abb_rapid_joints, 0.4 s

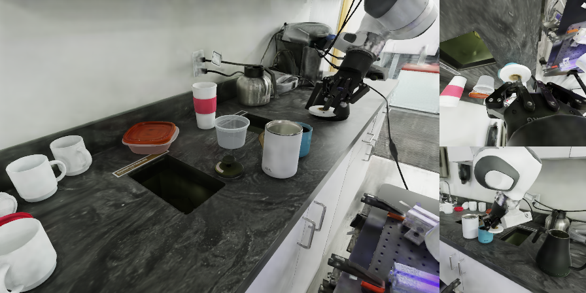R joints 39 -32 -80 -143 1 122 -112, 361 -174 129, 13 55 -82, -97 25 2, 30. Camera 165 555 385, 58 -66 -48, -76 -65 -2
MoveAbsJ [39.1,-31.5,-80.3,-142.8,1.4,121.9,-112.4], vmax, fine, tool0;
g_MoveTo 29.7;

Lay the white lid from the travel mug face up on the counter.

MoveAbsJ [56.3,-31.2,-100.4,-141.9,-1.5,131.0,-117.5], vmax, fine, tool0;
g_MoveTo 0.0;
